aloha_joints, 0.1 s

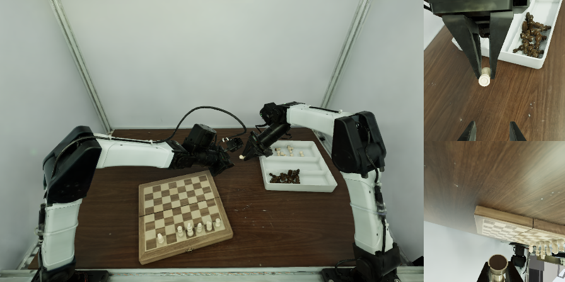R joints 21 126 108 -61 -44 87, 390 -124 118, -13 69 -71, -90 -38 -21, 15. L joints -51 117 83 -2 6 22, 346 -58 135, 43 -70 -57, -90 -35 -24, 32. Camera -177 6 656, 78 0 -63, -1 -100 -1
[-0.895, 2.034, 1.452, -0.031, 0.101, 0.381, 0.34, 0.370, 2.203, 1.876, -1.064, -0.766, 1.522, 0.16]

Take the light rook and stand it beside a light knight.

[-0.886, 2.042, 1.480, 0.035, 0.111, 0.368, 0.35, 0.375, 2.166, 1.856, -1.056, -0.785, 1.521, 0.00]
